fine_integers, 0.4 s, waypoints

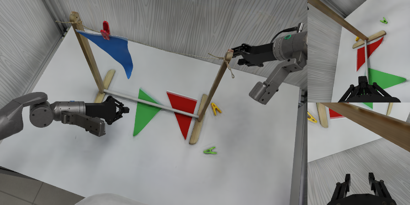R 583 -86 321, 23 53 -81, -10 84 53, 38. L 373 194 188, 46 -78 -43, -76 -10 -64, 0. Camera 134 23 897, 38 13 -92, 31 -95 0
58252,-8593,32078,-473,27703,8105,3814,37308,19431,18808,15589,-20173,15973,0

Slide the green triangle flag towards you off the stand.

57738,-12074,20791,-6142,26645,4591,3800,38550,17721,12025,16872,-18904,12977,0
